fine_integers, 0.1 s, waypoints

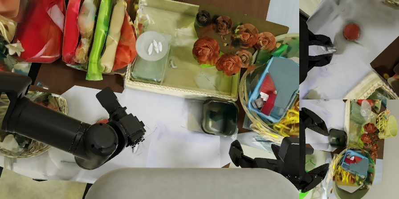R 272 -221 182, 57 10 -81, 16 -99 -1, 92. L 210 115 20, 1 0 -100, 76 -65 0, 20. Camera 161 43 955, 19 5 -98, 27 -96 0
27163,-22145,18247,-29303,-2249,-9355,9240,21016,11529,2039,28524,13146,140,2018

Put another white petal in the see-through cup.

27163,-22145,18247,-29303,-2249,-9355,9240,20964,11524,1626,28537,13121,103,1900
